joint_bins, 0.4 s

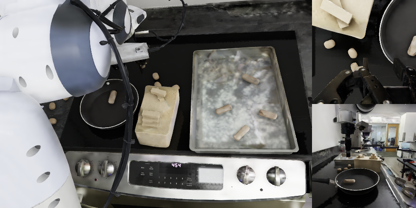R joints 10 32 -2 -105 0 139 -5, 648 86 126, 2 -1 -100, -20 98 -2, 46. Camera -4 -208 872, 56 22 -80, 14 -98 -17

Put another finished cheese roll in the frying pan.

89 140 133 142 126 126 45 134
